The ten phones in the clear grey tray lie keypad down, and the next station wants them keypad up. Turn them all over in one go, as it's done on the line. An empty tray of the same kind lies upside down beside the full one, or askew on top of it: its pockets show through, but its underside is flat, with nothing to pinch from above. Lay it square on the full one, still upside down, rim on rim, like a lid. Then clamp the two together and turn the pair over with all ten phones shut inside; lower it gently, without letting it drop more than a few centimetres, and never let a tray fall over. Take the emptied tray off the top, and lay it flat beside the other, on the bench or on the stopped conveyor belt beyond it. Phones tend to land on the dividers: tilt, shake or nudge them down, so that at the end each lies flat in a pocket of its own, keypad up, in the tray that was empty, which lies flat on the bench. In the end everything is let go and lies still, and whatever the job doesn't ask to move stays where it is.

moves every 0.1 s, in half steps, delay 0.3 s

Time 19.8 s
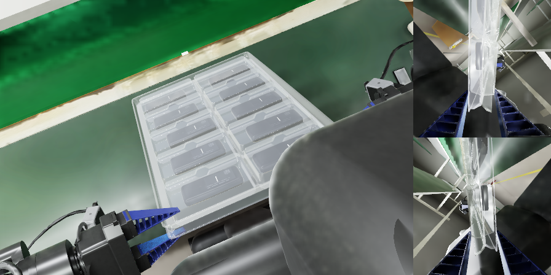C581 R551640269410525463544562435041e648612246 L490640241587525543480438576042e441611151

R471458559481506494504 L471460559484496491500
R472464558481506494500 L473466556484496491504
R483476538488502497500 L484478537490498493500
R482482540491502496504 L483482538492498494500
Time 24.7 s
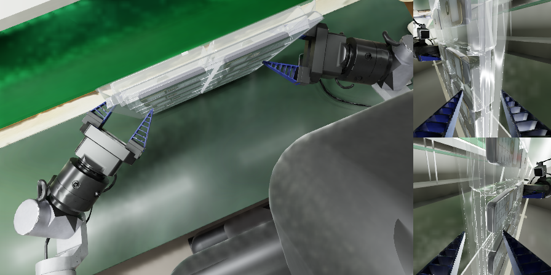C581 R527663322401491512486517402062e622645262 L468664295556492582418484555062e446646181

R499512502 L500512500501496498500
R500508500499504502494 L501508498500498500494
R501504498500502500494 L502504496500500500494
R501502498500500500487 L502504496498500499494
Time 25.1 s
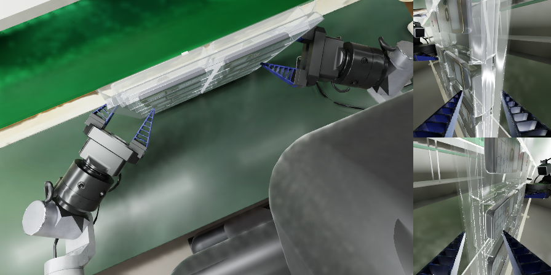C581 R527666322402490515484516403062e620647260 L468666296554490584416484552062e448648181

R502502501500500500487 L501504498498500499504
R502502501500500500487
R500502500500502500494
R500502500500502500494
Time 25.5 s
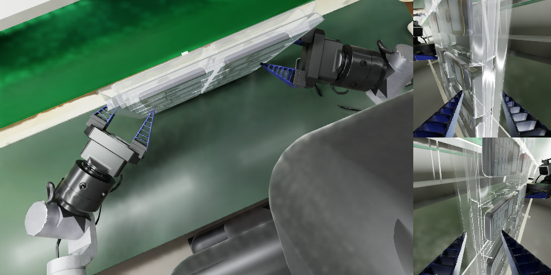C581 R527666322402489516483516403057e619647260 L468666295553489584416485551061e449648181

R500502500500500500494 L501502498500500500504
R500502500500500500504
hold
R500496500 L500498500
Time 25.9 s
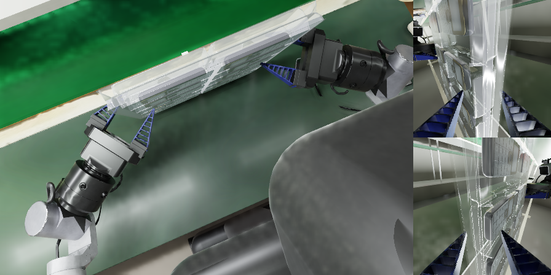C581 R527666322402489516483516403057e619647260 L468666295553489584416485551060e449648181

R500492500 L500494500
R502486501495500498500 L503488499495500498500
R502478501489500495500 L503480499489500495500
R505478498479500493500 L505480498480500491500
